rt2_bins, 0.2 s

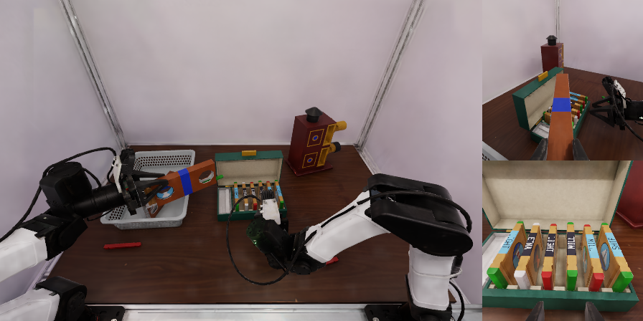R 273 -64 79, 95 10 -29, 11 -99 1, 32. L 237 210 255, 51 -86 -5, -86 -51 0, 21. Camera -176 10 659, 77 0 -63, 0 -100 0

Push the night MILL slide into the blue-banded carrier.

0 130 128 126 128 128 127 168 128 128 128 128 128 128 255
